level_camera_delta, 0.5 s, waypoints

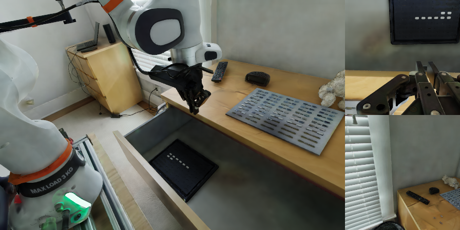R 19 340 460, 3 100 1, -66 2 75, 12. Camera 407, -10 60 79, 99 16 0

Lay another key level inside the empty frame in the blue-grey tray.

R699508480500501503501
